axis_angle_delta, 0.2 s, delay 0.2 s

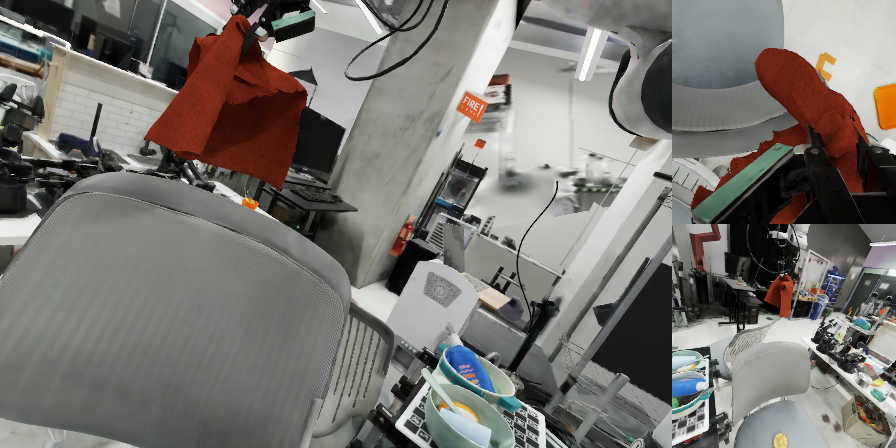R 719 302 579, 8 37 -93, 83 49 26, 22. Camera 293 602 507, 48 -85 -23, -75 -53 40

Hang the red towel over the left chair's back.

position: -0.1 -0.9 -6.7; rotation: 0.25 0.97 -0.02 5.6; gripper: 0.0
